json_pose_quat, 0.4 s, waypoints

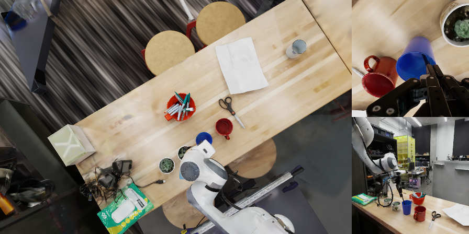R 458 9 150, 8 -26 -96, 63 76 -15, 5. Camera 544 82 1439, 7 -5 -100, -55 -83 0
{"arm": {"position": [0.458, 0.009, 0.150], "rotation": [0.080, 0.330, 0.934, -0.111], "gripper": 0.005}}

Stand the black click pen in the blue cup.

{"arm": {"position": [0.457, 0.010, 0.150], "rotation": [0.081, 0.330, 0.934, -0.111], "gripper": 0.030}}
